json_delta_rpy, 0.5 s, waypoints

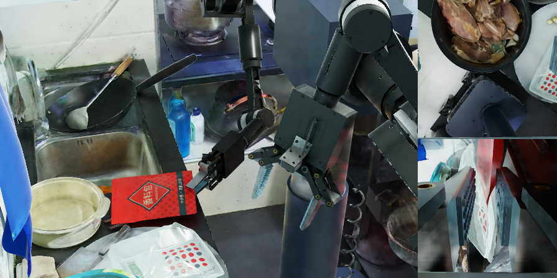R 307 -93 34, 77 63 -12, -9 -7 -99, 14. L 299 490 423, 29 1 -96, 60 -78 17, 84. Camera 619 1278 1122, -21 -81 -55, -97 25 0

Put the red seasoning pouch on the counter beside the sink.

{"right": {"position": {"x": 5.3, "y": 5.2, "z": 3.1}, "rotation": {"roll": -11.3, "pitch": 13.1, "yaw": -14.1}, "grip": 0.43}, "left": {"position": {"x": 0.0, "y": -0.1, "z": 0.1}}}
